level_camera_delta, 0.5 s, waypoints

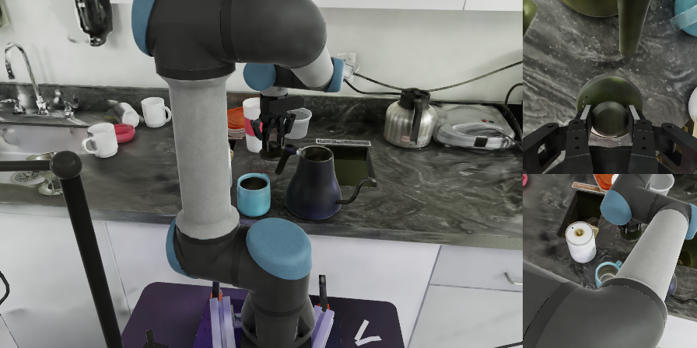R 33 539 1002, 0 100 -1, -88 -1 -48, 35. Camera 635, 0 54 84, 100 0 0

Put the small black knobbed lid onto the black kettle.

R536384449501500500465
